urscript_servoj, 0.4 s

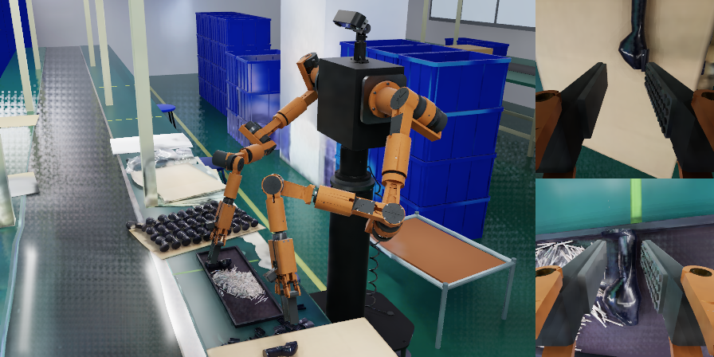R joints 154 -110 -138 -38 28 74 49, 564 90 41, 35 19 -92, -3 -98 -21, 29. L joints -122 -55 126 -93 -23 112 -25, 501 626 140, 0 41 -91, 0 -91 -41, 32. Camera 940 1679 915, -32 -88 -34, -94 34 0
servoj([2.6922, -1.9130, -2.4051, -0.6617, 0.4942, 1.2913, 0.8535]) # right
rq_move(152) # right
servoj([-2.1264, -0.9667, 2.1911, -1.6246, -0.4049, 1.9581, -0.4293]) # left
rq_move(143) # left

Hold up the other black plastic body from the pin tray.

servoj([2.6910, -1.9160, -2.4088, -0.6492, 0.4924, 1.2801, 0.8503]) # right
rq_move(148) # right
servoj([-2.1209, -0.9606, 2.1903, -1.6223, -0.4044, 1.9552, -0.4262]) # left
rq_move(140) # left
